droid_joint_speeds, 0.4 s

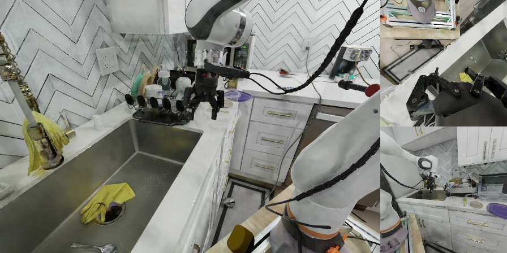R joints 4 -24 -2 -140 15 103 0, 353 78 136, -24 25 -94, 9 97 24, 88. Camera -62 405 425, 72 -48 -51, -55 -83 0

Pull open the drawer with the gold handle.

[-0.28, 0.17, -0.39, 0.16, -0.11, 0.12, -0.32, 0.00]
